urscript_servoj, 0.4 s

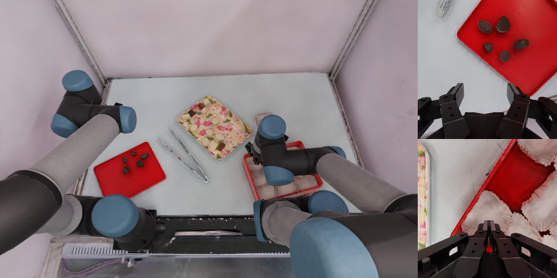R joints -176 -110 156 -142 -89 47, 239 -150 65, 10 2 -99, -68 -73 -9, 2. L joints -186 -105 136 -121 -90 104, 334 408 144, -1 1 -100, -94 34 1, 59. Camera -189 2 960, 51 3 -86, -1 -100 -4
servoj([-3.0692, -1.9278, 2.7296, -2.4745, -1.5552, 0.8196]) # right
rq_move(248) # right
servoj([-3.2452, -1.8387, 2.3792, -2.1069, -1.5683, 1.8140]) # left
rq_move(77) # left

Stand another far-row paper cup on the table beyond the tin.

servoj([-3.0723, -1.7695, 2.7845, -2.6865, -1.5548, 0.8182]) # right
rq_move(203) # right
rq_move(76) # left
